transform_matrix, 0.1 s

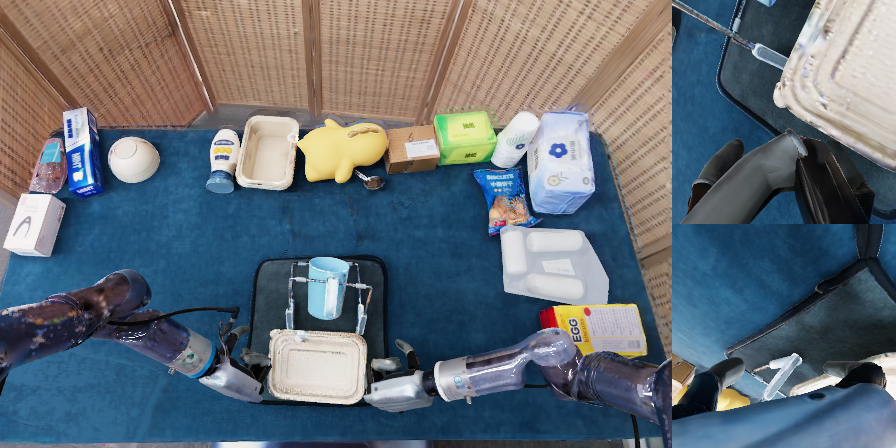R 291 -123 69, 63 14 -77, -59 72 -36, 68, tips 1 82 133, -4 140 146, -20 74 102, -28 69 77, -43 71 65. L 307 119 72, 62 -6 -78, -73 -41 -55, 64, tips 4 82 132, 18 141 144, 28 80 100, 37 74 77, 49 74 66. Camera 236 -29 864, 38 0 -93, 1 -100 1
right matrix: -0.502 -0.594 0.629 0.291 -0.681 0.719 0.135 -0.123 -0.532 -0.360 -0.766 0.069; gripper: 0.068; thumb: 0.001 0.082 0.133; index: -0.004 0.140 0.146; middle: -0.020 0.074 0.102; ring: -0.028 0.069 0.077; little: -0.043 0.071 0.065
left matrix: 0.287 -0.731 0.619 0.307 -0.911 -0.407 -0.059 0.119 0.295 -0.547 -0.783 0.072; gripper: 0.064; thumb: 0.004 0.082 0.132; index: 0.018 0.141 0.144; middle: 0.028 0.080 0.100; ring: 0.037 0.074 0.077; little: 0.049 0.074 0.066

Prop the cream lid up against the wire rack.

right matrix: -0.424 -0.518 0.743 0.294 -0.678 0.726 0.119 -0.124 -0.601 -0.453 -0.658 0.087; gripper: 0.067
left matrix: 0.243 -0.633 0.735 0.311 -0.901 -0.427 -0.070 0.113 0.358 -0.645 -0.675 0.091; gripper: 0.070; thumb: 0.004 0.083 0.131; index: 0.018 0.140 0.144
